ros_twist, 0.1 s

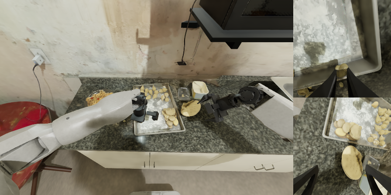R 491 -231 173, 20 49 -85, 89 26 36, 89. L 503 101 65, 0 -1 -100, -97 25 0, 18. Base. Head 0 50. Camera 163 62 691, 64 0 -77, -1 -100 -1

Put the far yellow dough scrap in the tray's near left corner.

right_twist: {linear: {x: 0.000, y: 0.000, z: 0.000}, angular: {x: 0.00, y: 0.00, z: 0.00}}
right_gripper: {position: 0.089}
left_twist: {linear: {x: 0.015, y: -0.013, z: -0.059}, angular: {x: -0.03, y: -0.17, z: 0.04}}
left_gripper: {position: 0.016}
cmd_vel: {linear: {x: 0.000, y: 0.000}, angular: {z: 0.00}}
head: {pan: 0.00, tilt: 0.00}
